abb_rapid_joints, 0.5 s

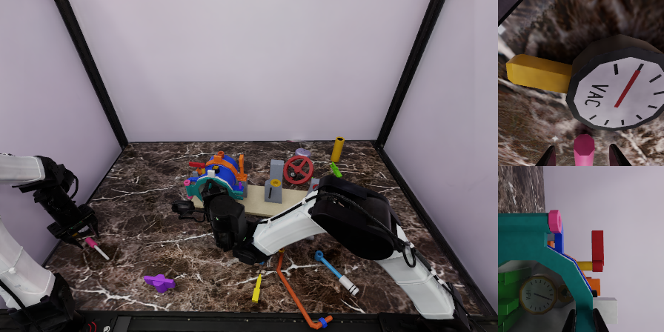R joints 74 135 82 54 50 -91, 321 106 148, 94 34 1, 0 -2 100, 13. L joints 22 95 55 -58 6 -35, 223 468 20, -11 -16 -98, 84 -55 -1, 44. Camera -173 -25 634, 76 3 -65, 2 -100 -2
T_ROB_R: MoveAbsJ [74.4,135.0,82.0,54.3,49.6,-91.0], vmax, fine, tool0;
T_ROB_R: g_MoveTo 12.8;
T_ROB_L: MoveAbsJ [21.7,95.5,54.5,-57.7,6.2,-34.7], vmax, fine, tool0;
T_ROB_L: g_MoveTo 44.4;

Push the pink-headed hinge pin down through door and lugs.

T_ROB_R: g_MoveTo 0.0;
T_ROB_L: MoveAbsJ [20.9,95.5,53.0,-56.5,6.5,-34.5], vmax, fine, tool0;
T_ROB_L: g_MoveTo 44.2;
